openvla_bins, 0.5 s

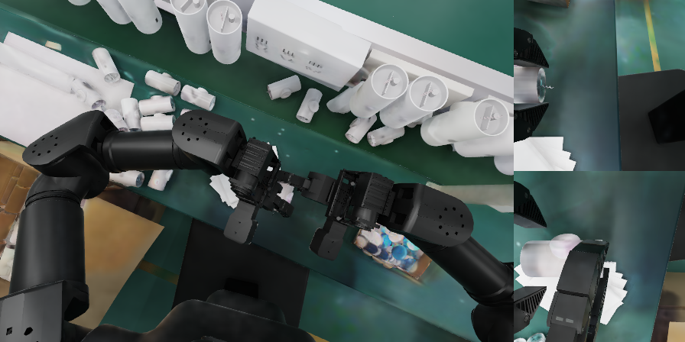R 83 27 669, -40 -10 91, -84 -36 -41, 72. L 50 95 661, 31 37 88, -86 -29 43, 43. Camera 764, 0 -8 -100

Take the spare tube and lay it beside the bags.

127 128 130 127 128 126 54 128 128 128 128 128 128 86
